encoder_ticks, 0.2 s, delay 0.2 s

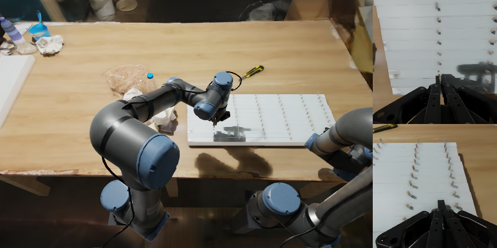R joints -134 -114 -136 15 120 -35, 379 -667 56, 71 1 -70, 1 -100 0, 0. L joints -122 -103 -108 -59 90 -33, 383 -89 110, 0 0 -100, 1 -100 0, 5. Camera -191 29 1043, 52 2 -86, 2 -100 -1
529,754,503,2224,3410,1648,0,664,872,822,1376,3075,1671,5

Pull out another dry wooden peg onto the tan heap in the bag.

529,754,503,2224,3410,1648,0,705,874,837,1391,3082,1691,0
